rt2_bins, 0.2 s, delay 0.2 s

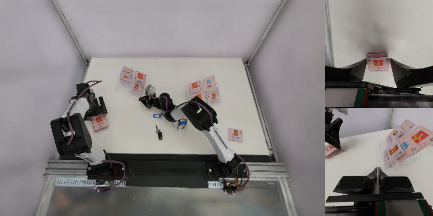R 406 161 39, 45 89 -5, 89 -45 2, 0. L 284 399 40, 31 12 -94, 39 -92 1, 78. Camera -179 11 941, 50 2 -87, 2 -100 -1

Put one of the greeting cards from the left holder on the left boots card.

0 128 128 128 128 128 128 255 128 128 128 128 128 128 50
